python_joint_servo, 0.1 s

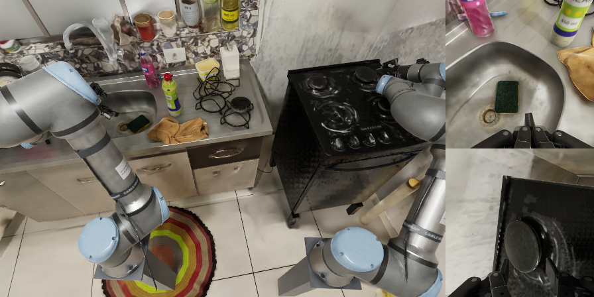R joints -114 -146 -64 -24 126 50, 830 -707 272, 67 35 -66, -59 -30 -75, 53. L joints -47 -115 -113 -39 57 84, 598 527 226, 40 -37 -84, -68 -73 0, 0. Camera -176 -10 1159, 54 3 -84, 4 -100 -2
right.servo_j([-1.996, -2.550, -1.116, -0.427, 2.206, 0.873])
right.gripper.move(0.053)
left.servo_j([-0.829, -2.014, -1.971, -0.673, 1.001, 1.471])
left.gripper.move(0.000)

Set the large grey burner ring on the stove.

right.servo_j([-1.999, -2.540, -1.119, -0.431, 2.210, 0.874])
right.gripper.move(0.054)
